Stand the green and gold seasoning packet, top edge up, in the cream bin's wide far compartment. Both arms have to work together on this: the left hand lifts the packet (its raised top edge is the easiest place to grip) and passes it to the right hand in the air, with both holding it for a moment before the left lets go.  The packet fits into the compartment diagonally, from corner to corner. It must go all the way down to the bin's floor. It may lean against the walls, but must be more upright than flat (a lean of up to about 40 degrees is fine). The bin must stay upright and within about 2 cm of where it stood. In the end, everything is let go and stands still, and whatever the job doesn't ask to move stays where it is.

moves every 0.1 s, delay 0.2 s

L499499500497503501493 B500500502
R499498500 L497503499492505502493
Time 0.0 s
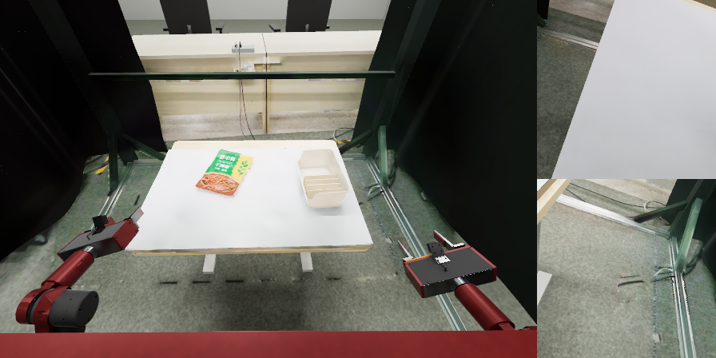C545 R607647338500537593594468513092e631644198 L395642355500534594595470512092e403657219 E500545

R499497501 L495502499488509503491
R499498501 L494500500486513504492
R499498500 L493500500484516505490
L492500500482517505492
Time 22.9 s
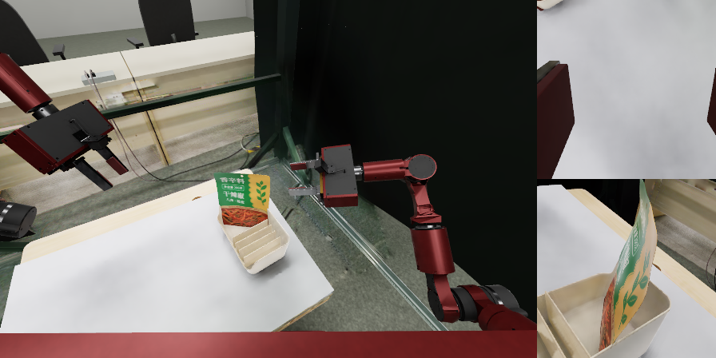C546 R514608358404526513510487599075e603641293 L418590339546587482493484402050e354588317 E500545

hold
hold
hold
hold
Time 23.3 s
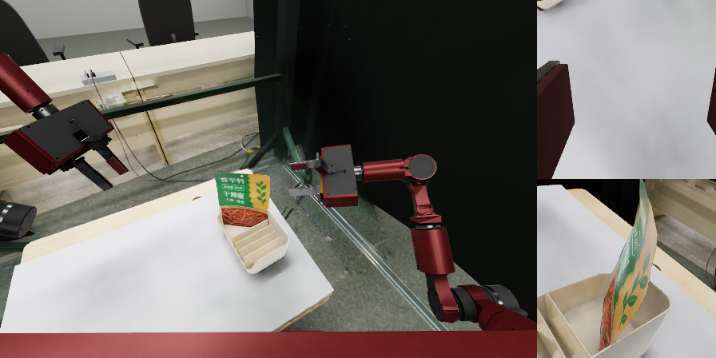C546 R514608358404526513510487599075e603641293 L418590339546587482493484402050e354588317 E500545

done
